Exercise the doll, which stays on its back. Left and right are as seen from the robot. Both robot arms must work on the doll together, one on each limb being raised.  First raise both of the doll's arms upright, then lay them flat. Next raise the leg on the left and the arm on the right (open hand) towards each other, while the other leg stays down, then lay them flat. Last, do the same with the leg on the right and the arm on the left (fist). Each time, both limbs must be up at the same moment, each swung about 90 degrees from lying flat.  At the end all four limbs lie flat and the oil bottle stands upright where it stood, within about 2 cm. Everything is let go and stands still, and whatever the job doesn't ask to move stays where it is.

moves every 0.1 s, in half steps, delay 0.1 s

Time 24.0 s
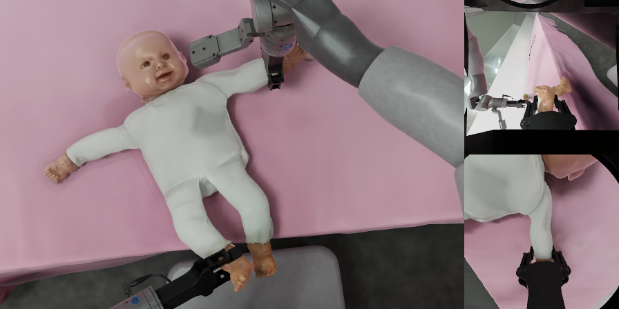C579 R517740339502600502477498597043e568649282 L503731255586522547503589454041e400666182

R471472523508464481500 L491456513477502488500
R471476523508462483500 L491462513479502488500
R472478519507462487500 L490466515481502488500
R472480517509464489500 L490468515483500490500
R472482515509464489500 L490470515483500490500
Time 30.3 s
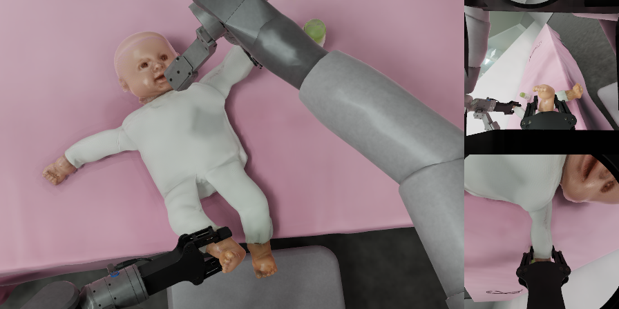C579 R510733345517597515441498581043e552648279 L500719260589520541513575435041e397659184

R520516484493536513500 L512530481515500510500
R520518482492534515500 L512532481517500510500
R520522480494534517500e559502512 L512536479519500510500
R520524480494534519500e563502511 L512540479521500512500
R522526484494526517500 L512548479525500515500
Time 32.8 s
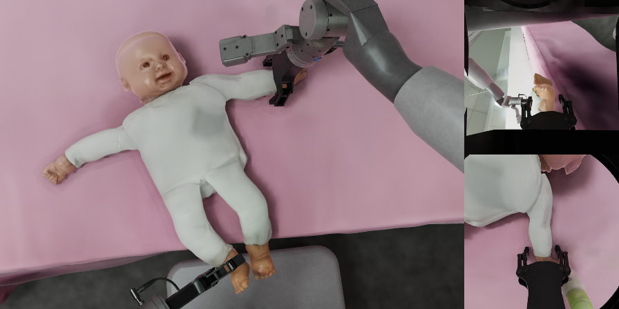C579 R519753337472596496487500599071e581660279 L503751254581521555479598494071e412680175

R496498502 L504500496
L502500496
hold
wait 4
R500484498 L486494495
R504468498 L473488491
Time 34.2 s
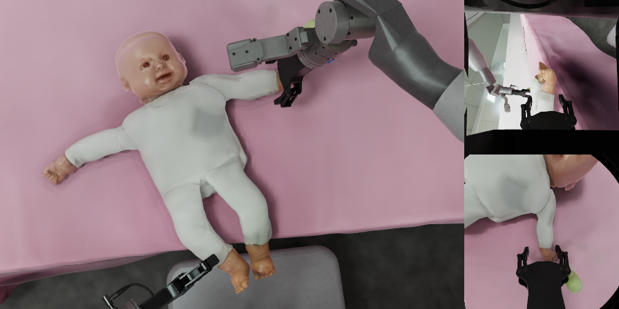C579 R520739333465594501479491597072e597656277 L490746253578524558483597482071e404669175

R516470465513486511500 L457488510482490496500
R512478459513486511500 L459488510483490494488
R511472447520480516500 L444484516473482491488
R514482457513486511500 L458490514482490496492
R511486453513486511500 L461488512482490496500
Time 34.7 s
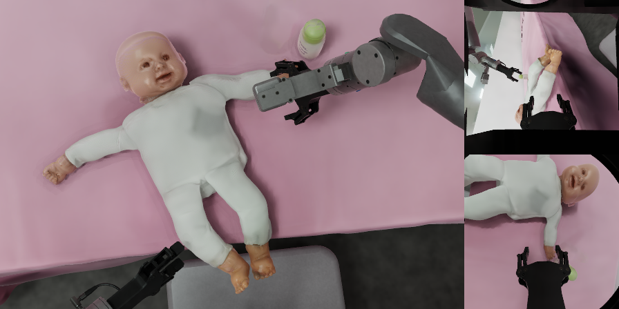C579 R522731322452587509467473590072e615654268 L477743256572532562493592460061e398658178

R510482443520482516500 L444488520475484491500
R513492453513488511500 L460490514484492496500
R513496449513486511500 L460490514482490496500
R510494439520480516500 L443488522473482491500
R513502449511488509500e535504455 L460490518482490496500
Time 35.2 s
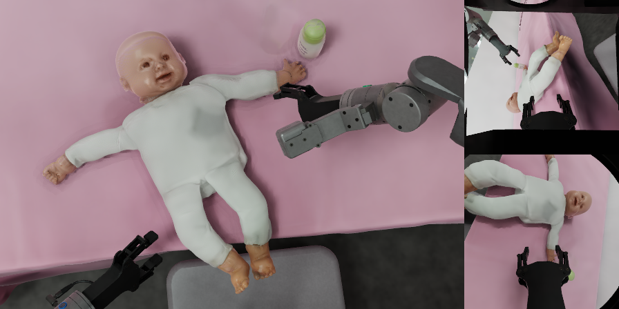C579 R523727311440578515460454579072e627653258 L466741260566540563505582443060e394647183

R511506447511488509500e531504455 L462492516482492496500
R508498439520482516500 L447490523475484491500
R511506449511486511500 L458490520484490496500
R511512447509486511500 L460492518482490496500
R508508439518482516500 L447490525473484491500
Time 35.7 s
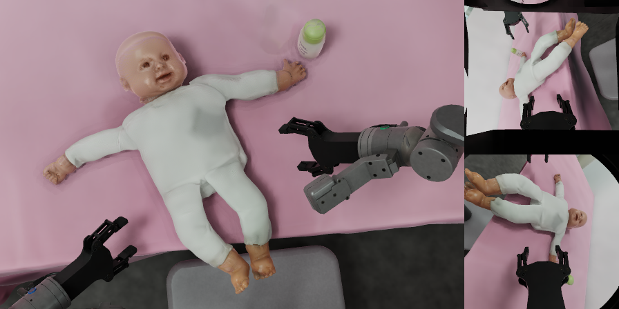C579 R525727298429569516456439566072e635652247 L455739265561548562516570430060e391636192

R511514447511488509500 L462490520484492496500
R508514444511486509500 L459490524484490496500
R505512436518480516500 L445492528475484493500
R510516447509488511500 L457492524484490498500e504464535
R509520449509488509500 L457490526484490496500e505468533
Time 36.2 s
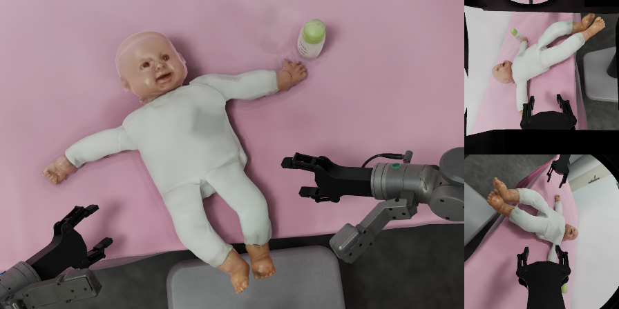C579 R526728285419557515456425549072e639650240 L443737270557558559529553420060e391626200

R504518440520480516500 L447494527475484491500
R507522450511488509500 L457494526484490496500
R509526453509488509500 L459494526484490496500
R502526442518482516500 L447496531475484491500
R505526452509488509500 L459494528484490496500
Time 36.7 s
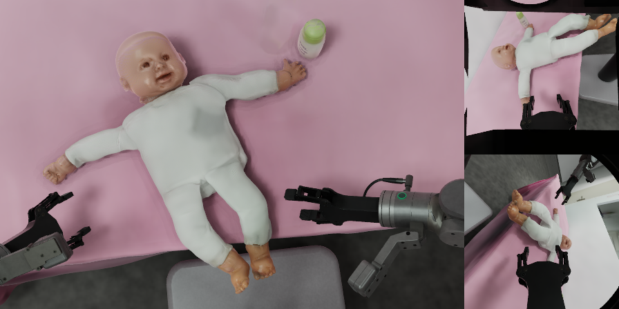C579 R526732273411544511460413531072e640651237 L432737275554565553542534416060e392621205

R501530454509486511500 L459496528484490496500e497506490
R495532447520480516500 L448498533475484493500e496518483
R501532456511488509500e493530491 L458492536486486497500
R498532466509490509500e489534493 L464494535488488497500
R493532469515486512500 L463504528481488492500
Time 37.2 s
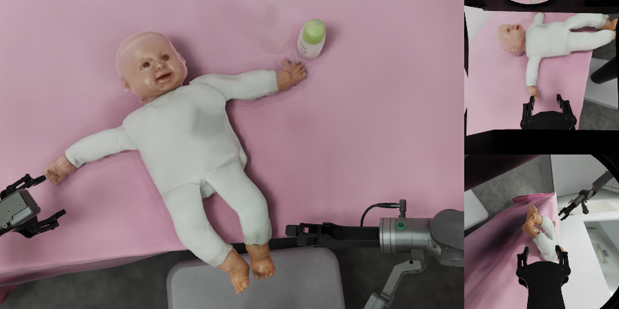C579 R526738262406534503467407514072e638657236 L422737281552572547552517416060e392621205

R491538467513486511500 L460502534484488494500
R496524481505494507500 L476502520492492497500
R495522487504494504500 L486508515492494499500
R495520491508492505500 L488512515490492497500e502510520
R493522491508494505500 L490512515490494497500e502512520
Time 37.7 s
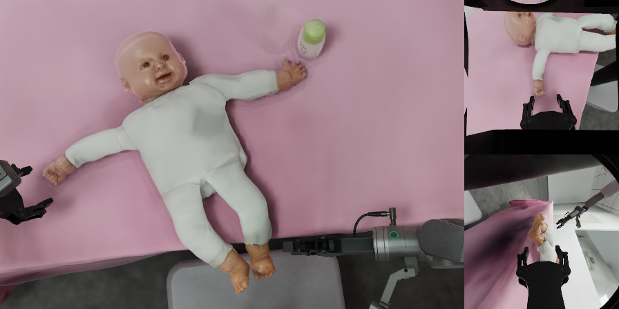C579 R524744257403526497474403503072e634665237 L416738286551575542559505419060e392624208

R495520493506496505500 L491510513492496497500
R495518491504496504500 L493508513494496499500
R497516494504496502500 L493508511494496499500
R497514494504494502500 L495508510494496497500
R497514494506494503500 L493506511496496500500e499512506
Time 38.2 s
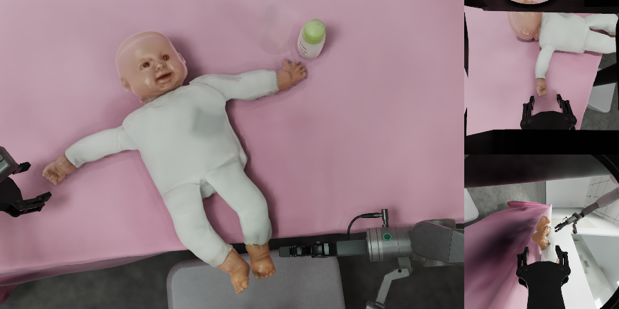C579 R523748255403522494478403498072e631669239 L414741288551577539562498422060e393626213

R496512496504496502500 L495506510496498500500e498514500
R498506498 L497500508
L498500504
L500498504
L500498504
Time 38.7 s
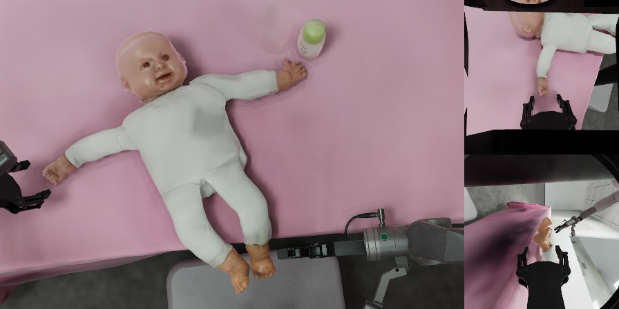C579 R522750255403521492479402495072e629671240 L413742289551578537563496422060e393628214

L500496504
L498498504
L500498504
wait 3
R488502501 L504510504
R474504499 L509524509
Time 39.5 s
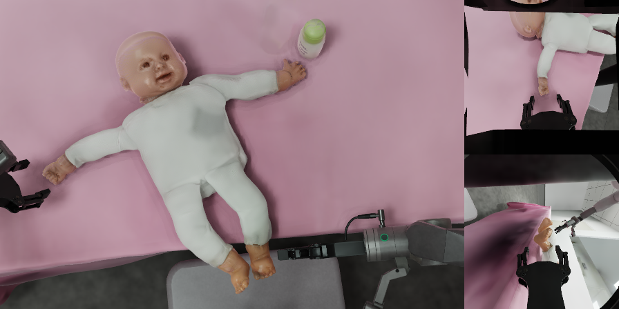C579 R522750255403521492479402495072e629671240 L413742290551577538563496423060e393628215

R464506498 L513534509
R464506500 L513534507
R468504501 L512530505
R476502502 L510524505
R482502500 L508520503
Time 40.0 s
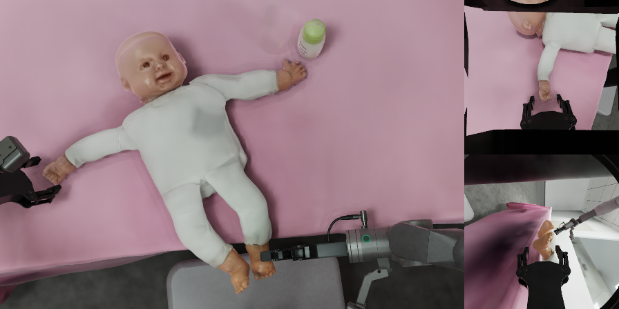C579 R514752254403521492479402495072e626675241 L416749292551577538563496423060e395630222

R484504502 L508516503
R486504503 L508514503
R486502503 L508512505
R486502501 L506512505
R486502501 L506510505
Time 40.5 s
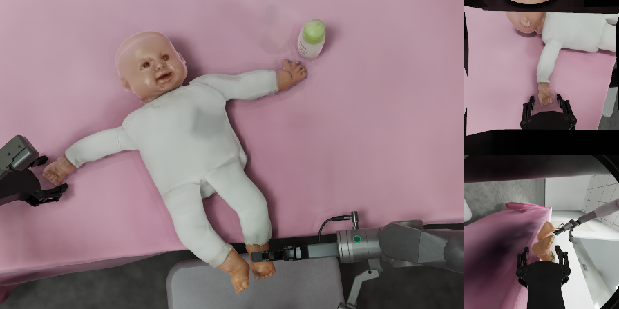C579 R511752254403521492479402495072e624676241 L418752293551577538563496423060e396632225

R492502501500500500470 L504508502500500500467
R496500504500500500470 L502504502500500500467
R498500504500502500479 L500502500500500500478
R500500504500502500489 L500500500500500500494
R500500504500500500490 L500500500500500500495
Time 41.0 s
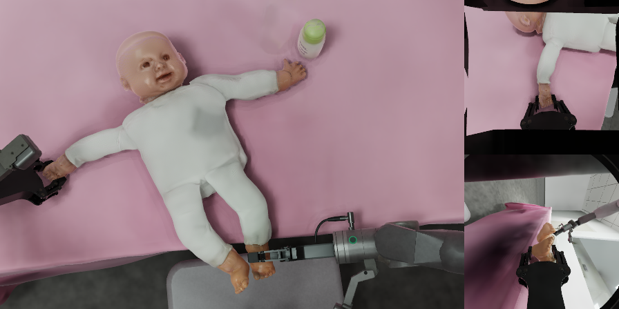C579 R509752254403521492480402495053e623677242 L418753294551577538563496423033e396633227

R500500504500500500490 L500500500500500500495
L500500500500500500506
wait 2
R500492500496500498504 L500492500
R502482496490500495500 L498486500502500500500
R505460494479500490500 L498466500508500503500
